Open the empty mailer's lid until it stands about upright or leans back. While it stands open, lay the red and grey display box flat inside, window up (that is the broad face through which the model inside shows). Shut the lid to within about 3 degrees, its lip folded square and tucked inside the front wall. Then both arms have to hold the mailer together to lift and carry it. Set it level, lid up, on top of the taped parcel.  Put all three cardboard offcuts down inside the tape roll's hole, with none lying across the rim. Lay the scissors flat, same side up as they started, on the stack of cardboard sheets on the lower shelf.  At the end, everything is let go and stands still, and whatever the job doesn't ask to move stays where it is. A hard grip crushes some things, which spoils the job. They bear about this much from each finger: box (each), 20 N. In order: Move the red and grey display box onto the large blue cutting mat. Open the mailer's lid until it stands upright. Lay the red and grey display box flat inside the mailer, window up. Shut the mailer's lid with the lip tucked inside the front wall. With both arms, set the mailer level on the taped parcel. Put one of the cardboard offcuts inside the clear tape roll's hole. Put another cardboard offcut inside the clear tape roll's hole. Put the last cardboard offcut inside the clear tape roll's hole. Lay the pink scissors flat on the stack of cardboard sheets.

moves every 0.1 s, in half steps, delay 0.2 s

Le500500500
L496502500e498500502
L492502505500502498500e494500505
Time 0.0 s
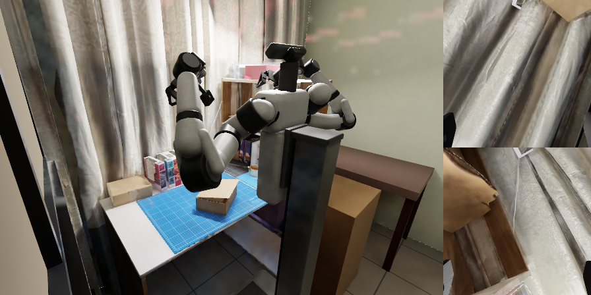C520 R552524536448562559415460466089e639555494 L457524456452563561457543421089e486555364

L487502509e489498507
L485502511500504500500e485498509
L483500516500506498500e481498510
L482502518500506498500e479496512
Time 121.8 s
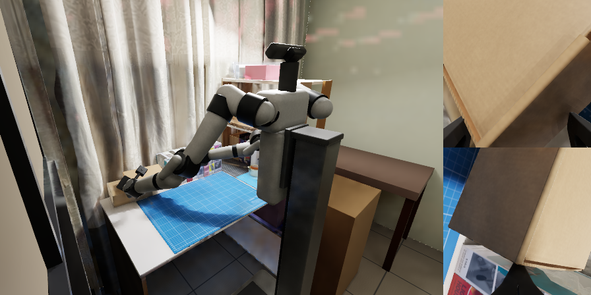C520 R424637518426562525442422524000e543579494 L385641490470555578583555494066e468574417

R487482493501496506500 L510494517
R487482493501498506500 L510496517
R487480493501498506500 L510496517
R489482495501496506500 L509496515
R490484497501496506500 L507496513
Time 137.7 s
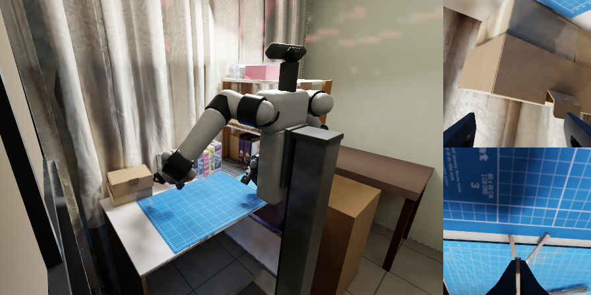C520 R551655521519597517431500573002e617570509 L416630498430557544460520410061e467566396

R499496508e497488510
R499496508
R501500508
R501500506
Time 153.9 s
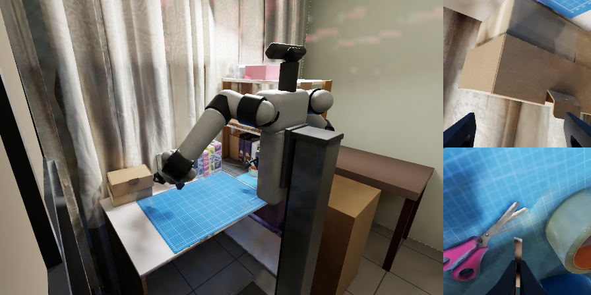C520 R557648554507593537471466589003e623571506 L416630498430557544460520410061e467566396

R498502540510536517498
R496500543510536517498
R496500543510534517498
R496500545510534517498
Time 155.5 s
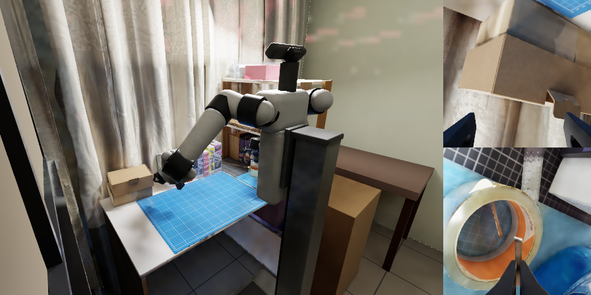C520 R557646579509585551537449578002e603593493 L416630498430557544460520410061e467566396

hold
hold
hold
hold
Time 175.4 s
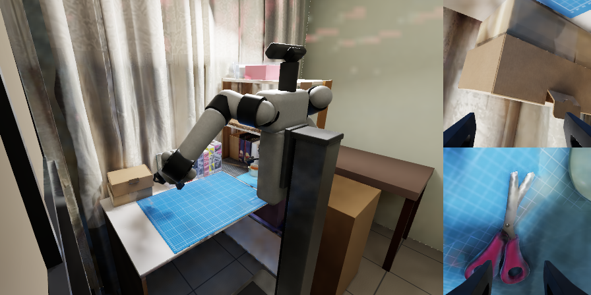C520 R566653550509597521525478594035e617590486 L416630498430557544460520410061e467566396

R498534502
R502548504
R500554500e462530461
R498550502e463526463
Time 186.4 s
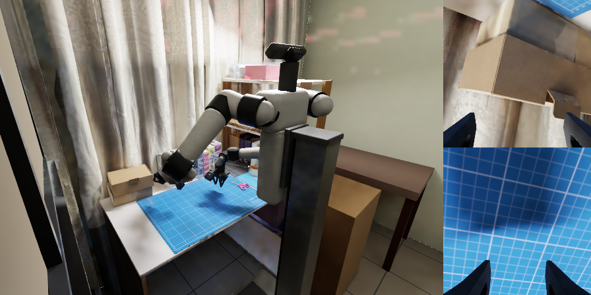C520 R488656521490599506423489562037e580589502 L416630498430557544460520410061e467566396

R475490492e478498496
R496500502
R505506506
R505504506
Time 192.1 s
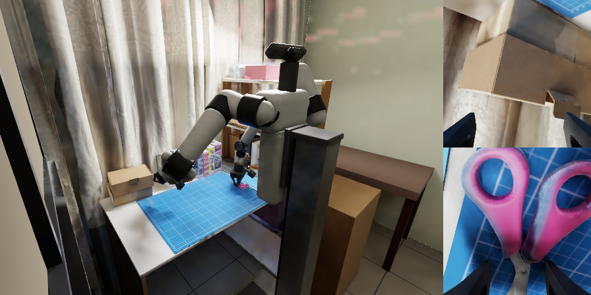C520 R523668544495600504450501413034e560544523 L416630498430557544460520410061e467566396

R496502498500498502485
R496502498502498502486
R496502500502498502490
R500502500500498500490
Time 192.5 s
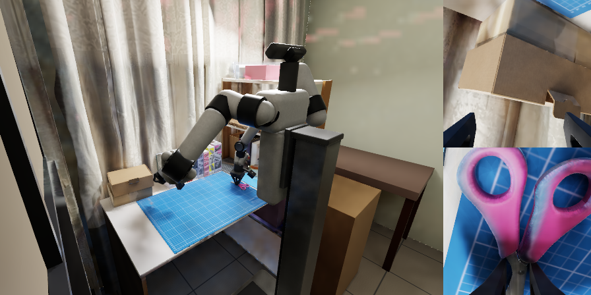C520 R522668544494600504450500413015e560544523 L416630498430557544460520410061e467566396

R500502498500500500491
R500502496500500500495
R500502496500500500495
R500502498500500500494
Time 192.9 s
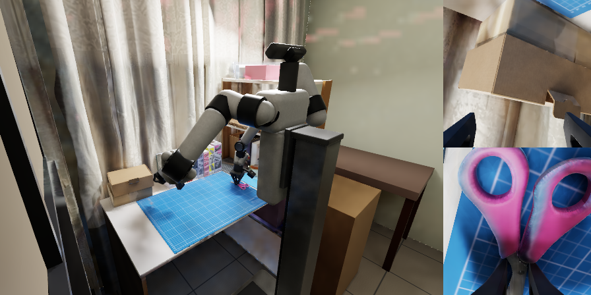C520 R522668545494600504451500413014e560544523 L416630498430557544460520410061e467566396

hold
hold
hold
R500496498
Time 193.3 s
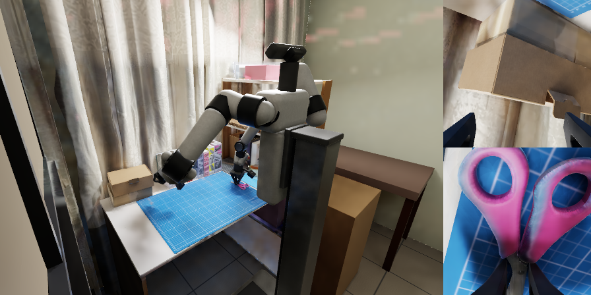C520 R522668545494600504451500413014e560544523 L416630498430557544460520410061e467566396

R500492498
R500480498
R500466504
R499458512
R504456526
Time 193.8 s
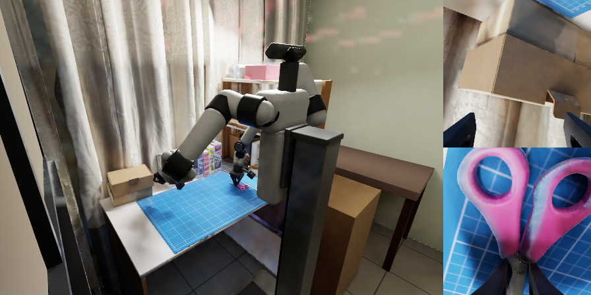C520 R520666540493600501452497412014e560542523 L416630498430557544460520410061e467566396

R506466520
R503476512
R505486510
R505490512
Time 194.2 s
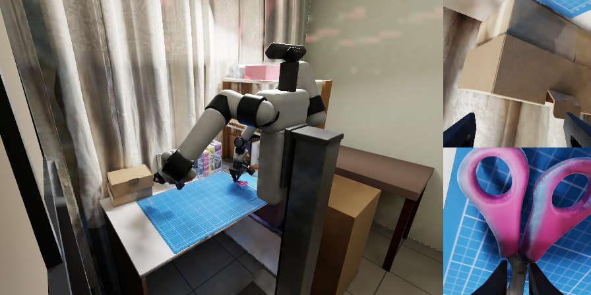C520 R520661542492600503452498413014e561538525 L416630498430557544460520410061e467566396

R505492510
R505492510
R505492510
R505492510
R505494508
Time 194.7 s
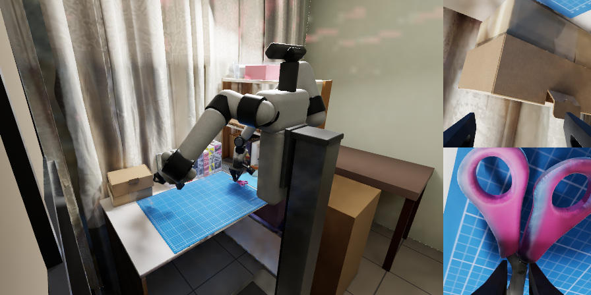C520 R520660542492600503451499413014e562537525 L416630498430557544460520410061e467566396

R502498504
hold
hold
hold
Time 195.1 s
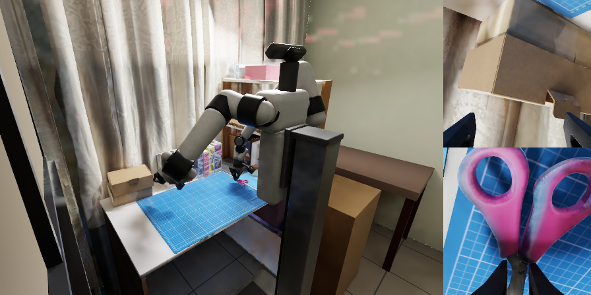C520 R520660543493600503451500413014e562536525 L416630498430557544460520410061e467566396

R488486503502506500490
R474474506504512500490
R445446511510522501490
R421424515512532503490
R415412516514534503490
R421412519514534503490
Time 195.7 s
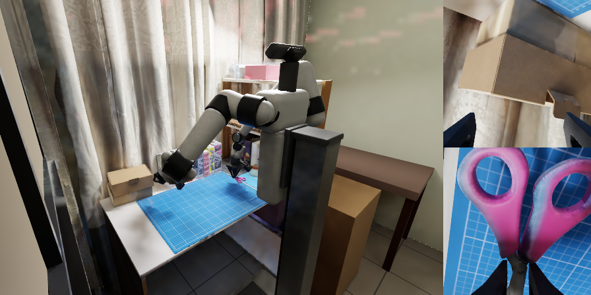C520 R513651545496599510438505422014e561531525 L416630498430557544460520410061e467566396

R433412512514534503490
R439408514516534505490
R453402510514534505490
R465400515514536503490
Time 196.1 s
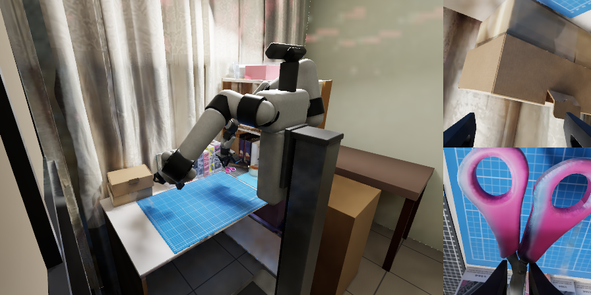C520 R500634546500598520421512440014e560521524 L416630498430557544460520410061e467566396

R474398520516538503490
R473398516516536503490
R481404516516536503490
R488410519516536503490
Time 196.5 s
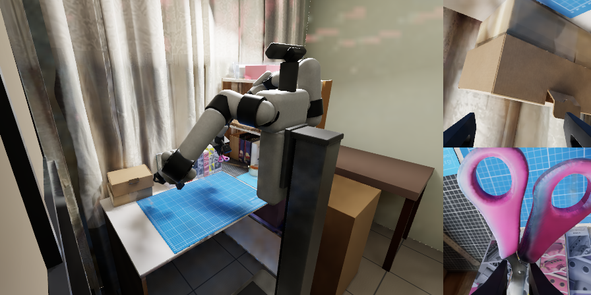C520 R495615548506596529408517464014e561511523 L416630498430557544460520410061e467566396

R498420522514536503490
R504424526514536505490
R515434529516536503490
R521440532516536503490
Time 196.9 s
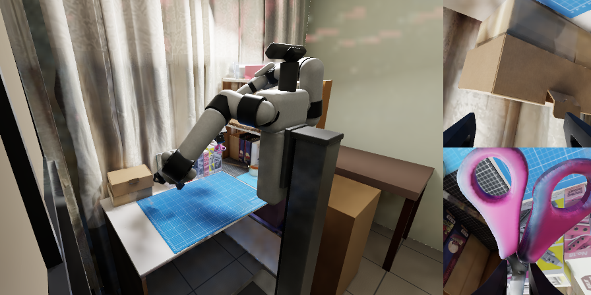C520 R496600552514592536402519490014e563503520 L416630498430557544460520410061e467566396

R531450533514536503490
R537454537514536503490
R544458540516538501490
R546462540516538501490
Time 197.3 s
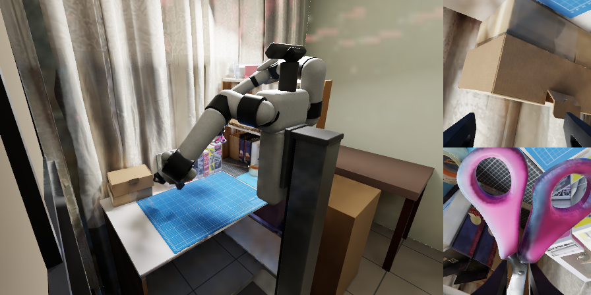C520 R501589559523588541403517517014e565497519 L416630498430557544460520410061e467566396

R546462538514536503490
R546462538514536503490
R548460540514536501490
R546462540514536501490
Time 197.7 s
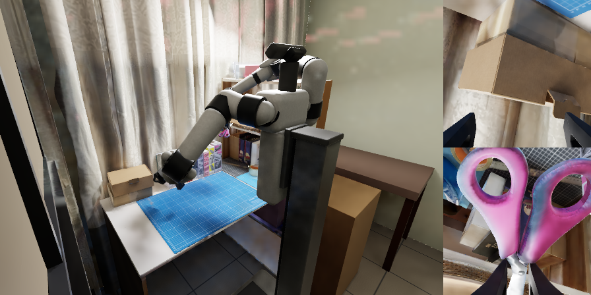C520 R511582566533584542411513543014e568494517 L416630498430557544460520410061e467566396

R546460544516538501490
R548458544516538501490
R548462542516536503490
R546464542514534503490
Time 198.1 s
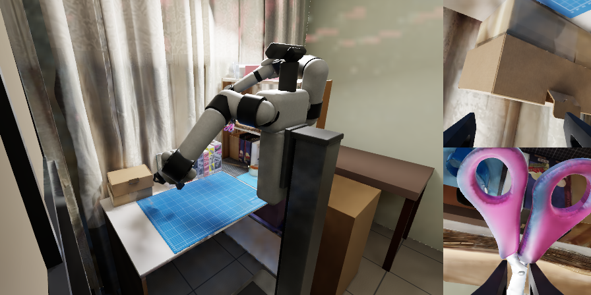C520 R520575573544580540424509565014e569493517 L416630498430557544460520410061e467566396

R554470545512530501490
R559474547510526501490e501492492
R539486531508516501490e497492490
R533486533508508501490
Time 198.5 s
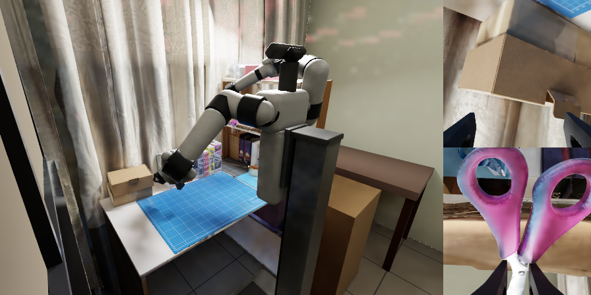C520 R533569582553577535442504581014e570492516 L416630498430557544460520410061e467566396

R539490537506506501490
R537494533504506502490
R552498541504506502490
R554506541
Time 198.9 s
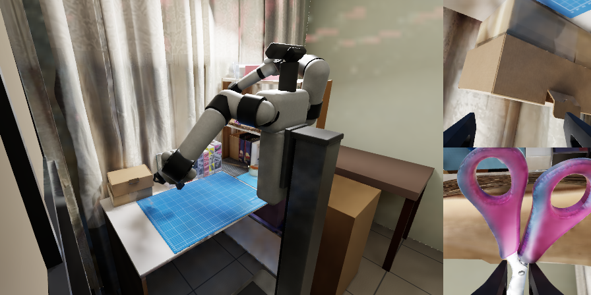C520 R539568586554577534445501584014e572491516 L416630498430557544460520410061e467566396

R554506539
R560508543
R558508545
R556506541
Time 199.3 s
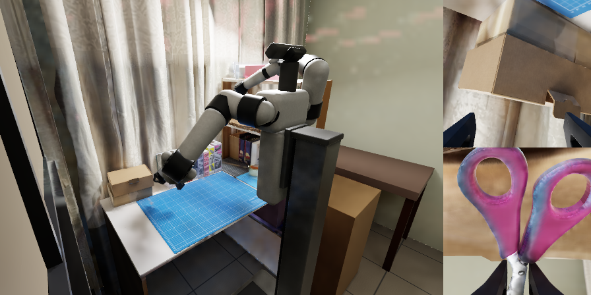C520 R548568593554577534445501584014e577491517 L416630498430557544460520410061e467566396

R556514539
R550522538
R537520529
R520528516
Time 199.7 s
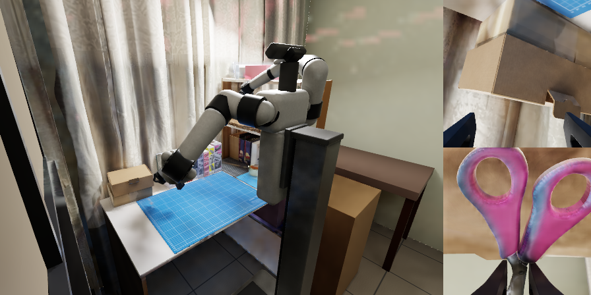C520 R558571600554577534446500584014e581493518 L416630498430557544460520410061e467566396

R505532510
R505536508
R503524506
R502526504
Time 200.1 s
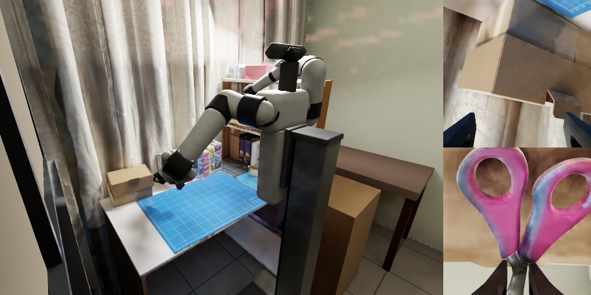C520 R562575602554577534446500584014e582495520 L416630498430557544460520410061e467566396

R500526502
R498530502
R496530500
R496528498
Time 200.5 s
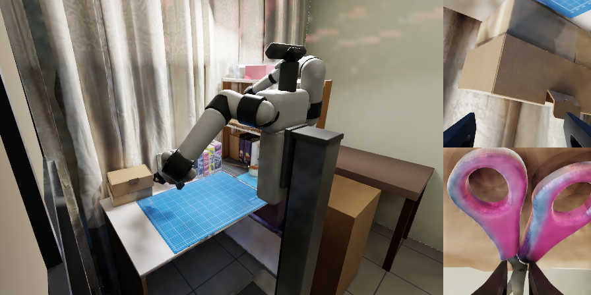C520 R563578602554577534447500585014e582497520 L416630498430557544460520410061e467566396

R494526499
R494526499
R492522499
R492518499
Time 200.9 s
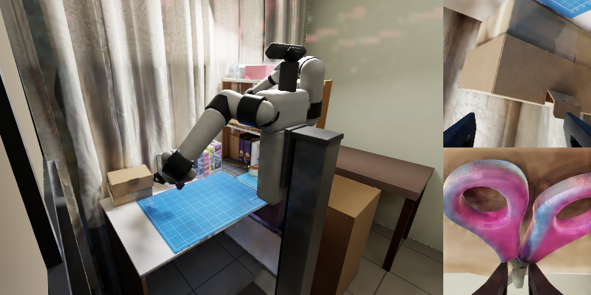C520 R564580603555576534448499585014e582498521 L416630498430557544460520410061e467566396

R492514499
R492514497
R492514497
R492510497
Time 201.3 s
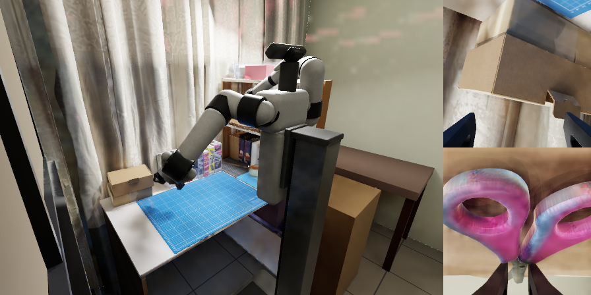C520 R564581603555576534448499585014e581498521 L416630498430557544460520410061e467566396

R494508497
R496504498
R498502498
hold
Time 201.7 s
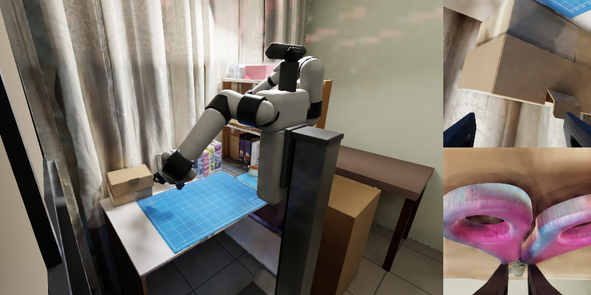C520 R564582603555576535447500585013e581499522 L416630498430557544460520410061e467566396

hold
R498506500
R498512500
R500512500500500500520
R500508500500500500520
R502506498500500500515
hold
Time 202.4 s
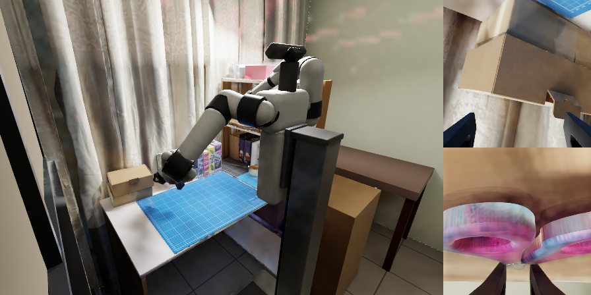C520 R563583603554576535446499584029e581500522 L416630498430557544460520410061e467566396

hold
R504502500
hold
R500492498
R496484496
R487462491
R481442488
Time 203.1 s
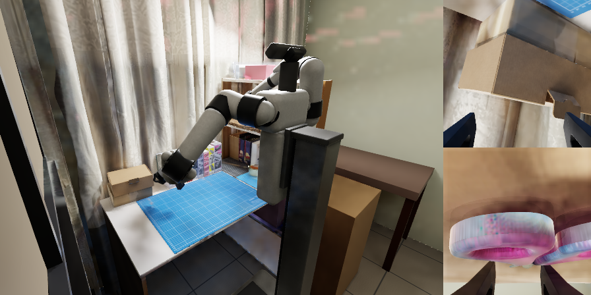C520 R562583603554576536446499584031e581499522 L416630498430557544460520410061e467566396

R470432483
R462428483
R460444478
R462458479
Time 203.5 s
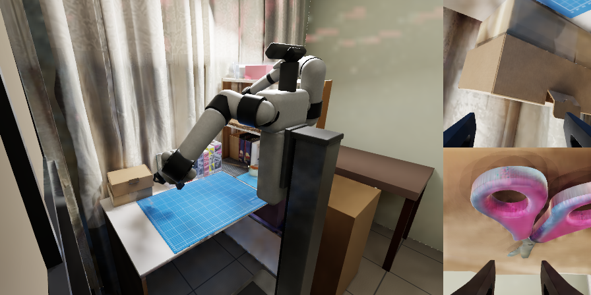C520 R556575598553577535445501583031e580495520 L416630498430557544460520410061e467566396

R468468483
R475470488
R481470492
R488472497
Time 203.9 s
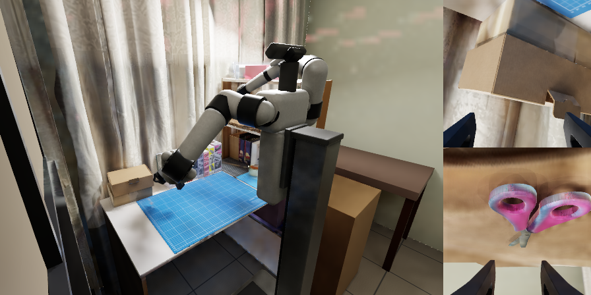C520 R549572593554577535444501583031e577493518 L416630498430557544460520410061e467566396

R490474497
R490474497
R488474497
R488472497
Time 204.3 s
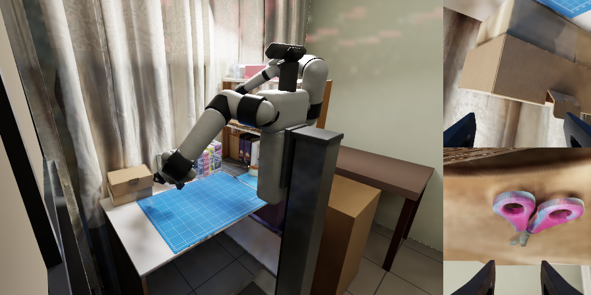C520 R546571591554577535444501583031e575492517 L416630498430557544460520410061e467566396

R488474497
R492474501
R498476502
R503478506
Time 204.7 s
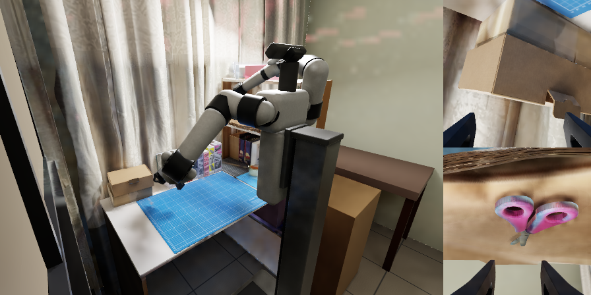C520 R544571590554577535444501583031e574492517 L416630498430557544460520410061e467566396

R503478506
R503478506e495490490
R503478506
R503482510
R505492508
